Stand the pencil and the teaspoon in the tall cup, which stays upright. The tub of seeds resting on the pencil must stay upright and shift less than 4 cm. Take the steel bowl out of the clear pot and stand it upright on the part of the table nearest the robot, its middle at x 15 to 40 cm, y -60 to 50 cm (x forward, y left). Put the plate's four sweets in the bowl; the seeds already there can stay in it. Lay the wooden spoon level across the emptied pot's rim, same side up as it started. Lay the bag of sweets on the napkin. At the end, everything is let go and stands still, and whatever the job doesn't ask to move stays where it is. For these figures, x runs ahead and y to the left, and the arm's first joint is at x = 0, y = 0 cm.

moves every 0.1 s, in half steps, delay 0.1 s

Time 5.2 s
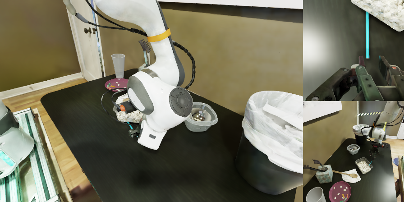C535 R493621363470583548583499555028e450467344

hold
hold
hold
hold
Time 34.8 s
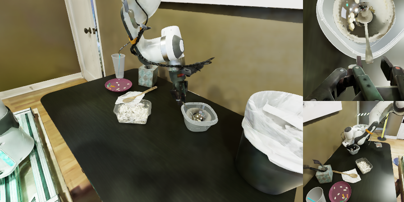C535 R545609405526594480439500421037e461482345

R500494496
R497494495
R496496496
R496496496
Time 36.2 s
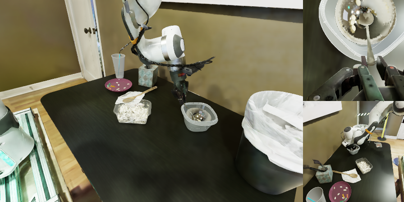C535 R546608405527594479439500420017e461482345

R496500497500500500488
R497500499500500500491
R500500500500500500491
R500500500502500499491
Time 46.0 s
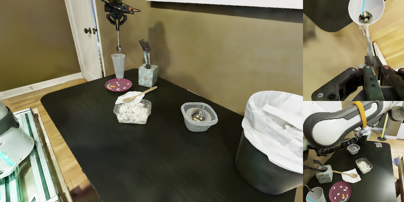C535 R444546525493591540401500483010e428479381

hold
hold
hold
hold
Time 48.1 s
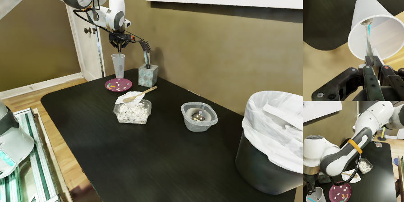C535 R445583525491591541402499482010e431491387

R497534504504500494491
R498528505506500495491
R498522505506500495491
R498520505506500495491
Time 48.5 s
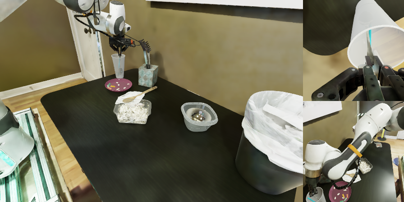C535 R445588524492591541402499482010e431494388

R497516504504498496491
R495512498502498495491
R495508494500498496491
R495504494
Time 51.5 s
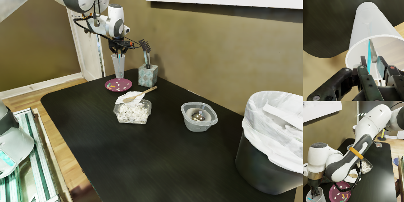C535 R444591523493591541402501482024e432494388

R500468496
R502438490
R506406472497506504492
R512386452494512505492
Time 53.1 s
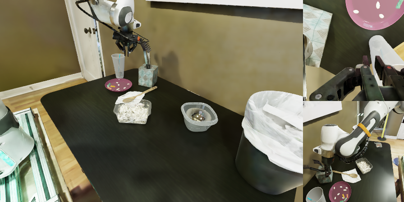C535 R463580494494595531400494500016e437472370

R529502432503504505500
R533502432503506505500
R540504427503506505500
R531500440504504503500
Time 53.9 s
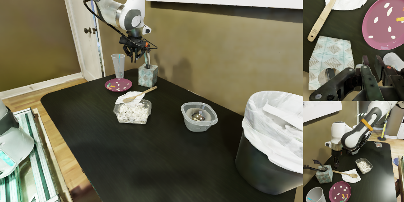C535 R477583475493596528401490511016e440468361

R543504443502504504500
R546506439500506504500
R552508434500506504500
R540504446
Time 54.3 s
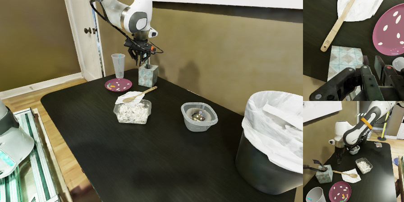C535 R485585467493596527402488517016e442467358

R541504444500504504500
R543504443498504505500
R550506435498506505500
R541502448
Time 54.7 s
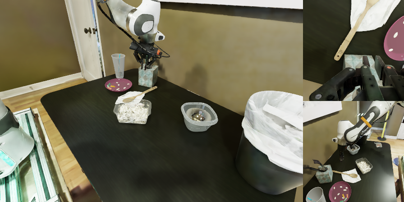C535 R494587458492597525403487522016e444467355

R546502448500504504500
R548504447498504505500
R554506442498506505500
R546502457500504504500
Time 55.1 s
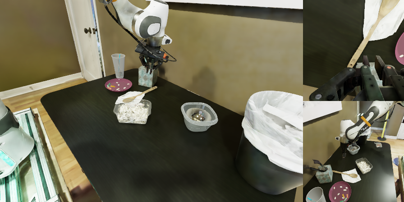C535 R502589449492597523405486527016e446467352

R548502458501504506500
R552504456501504506500
R561508452501506506500
R551510464503504505500
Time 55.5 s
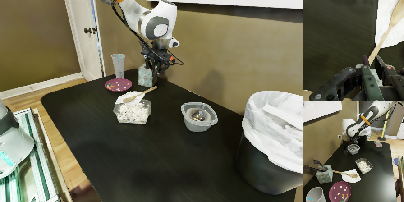C535 R510590440492598520406486532016e448467350

R554514464504504507500
R556518465502504508500
R565520459502506508500
R556518472504504507500
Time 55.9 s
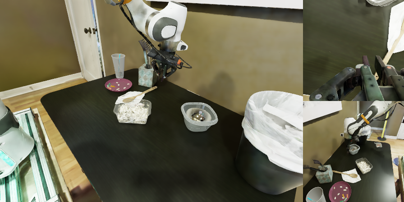C535 R518590431491598518409485538016e450468348

R557520472504504507500
R560520468504504507500
R565522461504504507500
R556520472504502507500
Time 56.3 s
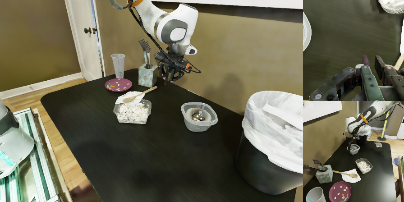C535 R527592423490598516411484542016e453471346

R558520469504504507500
R562522467504504507500
R568524462504506507500
R558522473505504506500
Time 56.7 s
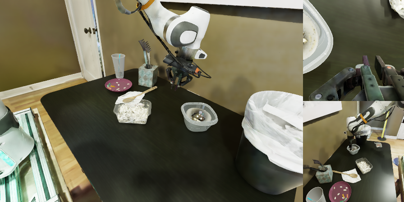C535 R535594415489598513413484547016e456474345

R560524472505504506500
R563524469504504507500
R569524464504506507500
R560522472505504506500
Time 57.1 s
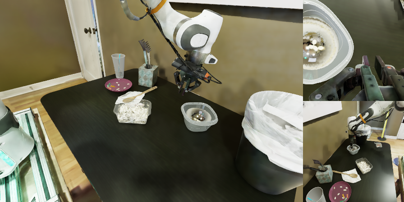C535 R542595408488599512416483551016e459478344

R552536483507504505500
R542546495506502504500
R535552503506502504500
R530552507506502504500
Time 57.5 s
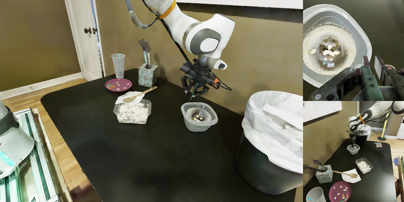C535 R550598401487599511419483556016e463483343

R529546508505502502500
R524538508505502502500
R522532509
R519528511
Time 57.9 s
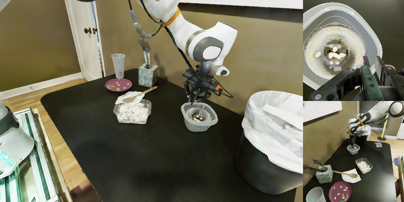C535 R553603400486598511420482557016e465489343

R514522511
R505518511504500503500
R497514508503500505500
R493512508503500505500
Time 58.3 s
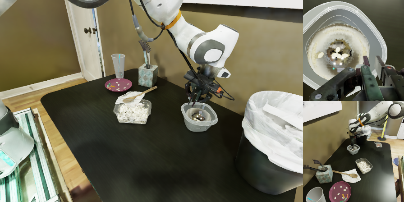C535 R555605399486598511420482558016e466491343

R496512511
R499512512
R500512513
R502512513
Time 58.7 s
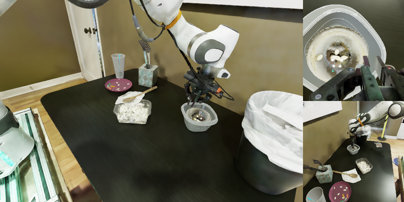C535 R554605398485598511421481558016e466491343

R502512513
R501512511
R502510508
R503506505
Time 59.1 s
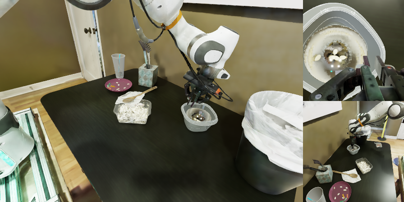C535 R554606399484598512422480559016e467492344

R504502503
hold
hold
hold
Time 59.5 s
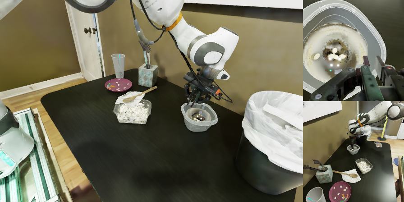C535 R554607400484598512421480558016e467493344

hold
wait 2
R502522504502500499500
R505540506503500496500
R508546507
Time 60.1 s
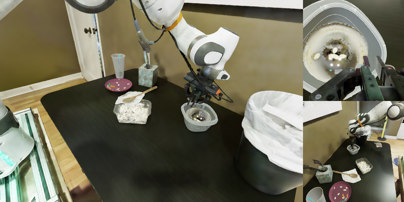C535 R554608400484598512421480557016e467494344

R511552508502500495500
R511548508502500495500
R513540509502500495500
R513534509501500493500
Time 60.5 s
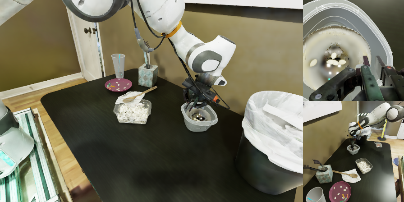C535 R553614400483598513421479557016e468497345

R515528508501500493500
R514524506501500493500
R512522507502500495500
R506516504501500497500
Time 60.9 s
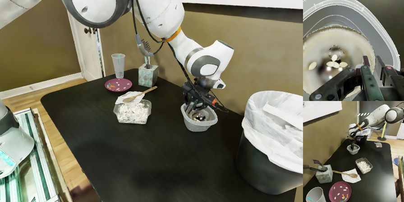C535 R553618400483598513420479557016e469499345

R500512500499502498500
R499508498
R500506500
R500504500
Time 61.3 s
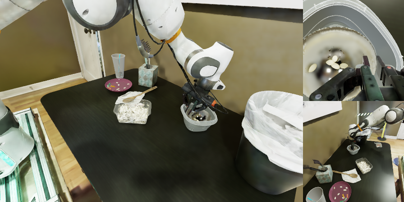C535 R553619400483598512420479557016e469500346

R500504500
R500504500
R500504500
R500504500
R500504500
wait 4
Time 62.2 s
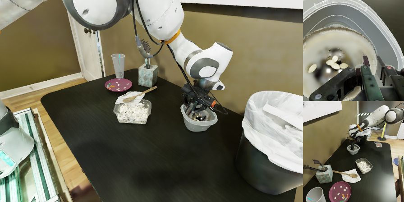C535 R553620400484598512420480557016e469500346

hold
hold
R496498500492500493493
R494498501485500483493
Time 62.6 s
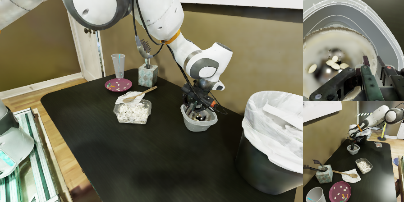C535 R554620400485598513421480558015e469500346

R492496502479498475486
R488494499473496469490
R485496496480496477492
R484498495488496488493
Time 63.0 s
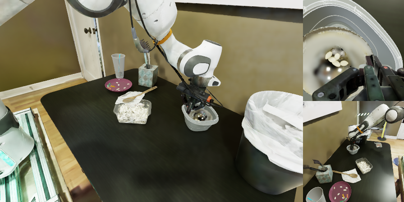C535 R554620402497600504420495559007e466496350

R485498492494498496494
R488500488496498500495
R489502487496498500495
R488504488496498502495
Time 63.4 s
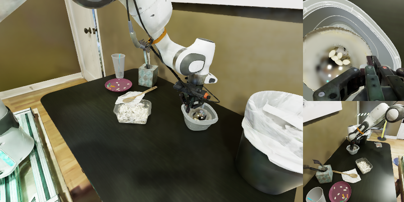C535 R554619402501600502419500559005e464493352

R488504490
R489506492
R491506495
R494506496
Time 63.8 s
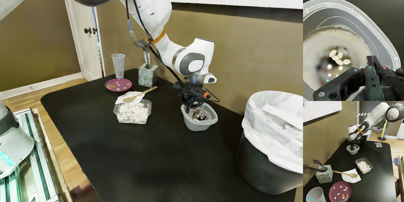C535 R553619401502600501419501558005e464493352

R495506498
R495506498
R495506498
R495506498
R495506498
R495506498
R495506498
R495506498
R495506498
R495506498
R495476498
R495448498
R496420500
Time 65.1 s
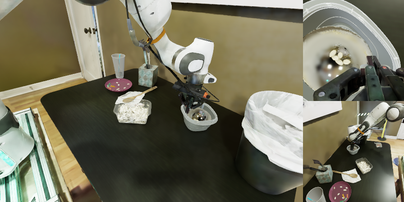C535 R553619401501600500419501559004e463492352

R496396502
R501368506500504500497
R503348510500508500497
R478360520501512497497
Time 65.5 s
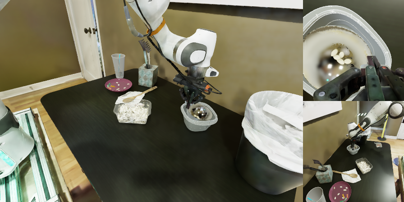C535 R552609399500600499420501560004e461486351

R452382530501512497497
R432410538501512497497
R418436545499512498497
R412450548501512497497
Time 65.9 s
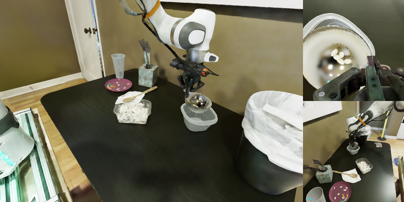C535 R546595402501600497424502565004e455476350

R414458547501512497497
R444462536502508495497
R449462536504508494497
R448460539505508491497
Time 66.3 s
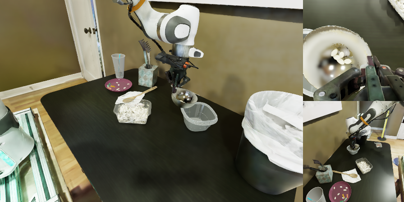C535 R532594407498600495428502569004e448469352

R439460544505510491497
R455460540505508491497
R452458542505508491497
R448456544505508491497
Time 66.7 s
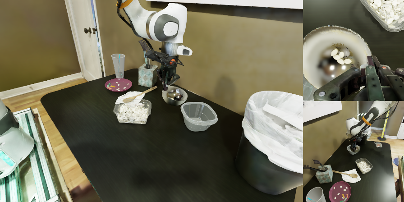C535 R521593411499600494431503572004e443464353

R439456548505510491497
R459458543505508491497
R455460545505508491497
R452460546505508491497
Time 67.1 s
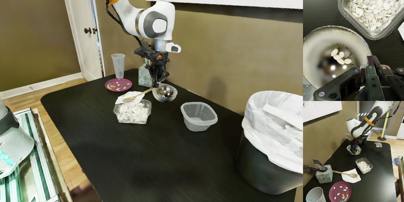C535 R510592415499600494435504576004e437461353

R443462551505510491497
R460462545505506491497
R457462548505506491497
R453462550505508491497
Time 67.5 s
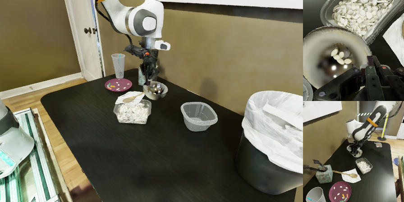C535 R500591418499600493438505578004e433458354

R444462554504510489497
R460464549505506491497
R457464553505506491497
R453466554505508491497
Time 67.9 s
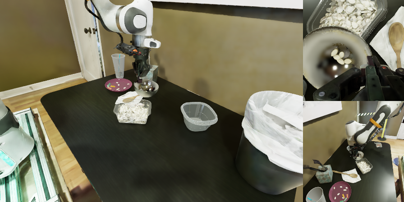C535 R488591423499600491442507581004e428456355

R444466559505510491497
R460466554506506490497
R454468556507506492497
R451468558507508492497
